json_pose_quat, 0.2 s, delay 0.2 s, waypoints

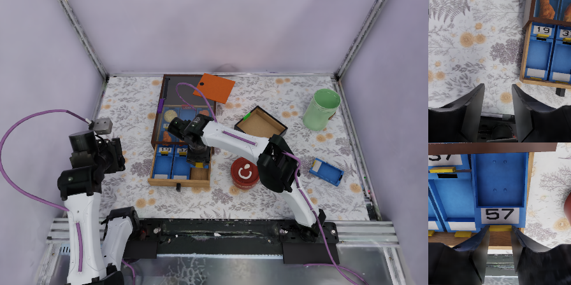R 235 76 96, 24 2 -97, -5 -100 -3, 30. L 184 335 220, 71 6 -71, 10 -100 1, 38. Camera -174 -3 966, 49 3 -87, 1 -100 -2
{"right": {"position": [0.235, 0.076, 0.096], "rotation": [0.013, -0.993, 0.028, -0.118], "gripper": 0.030}, "left": {"position": [0.184, 0.335, 0.220], "rotation": [0.013, -0.922, -0.046, -0.383], "gripper": 0.038}}

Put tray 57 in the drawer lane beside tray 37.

{"right": {"position": [0.232, 0.076, 0.079], "rotation": [0.005, -0.994, 0.016, -0.107], "gripper": 0.024}, "left": {"position": [0.184, 0.335, 0.221], "rotation": [0.015, -0.923, -0.045, -0.382]}}
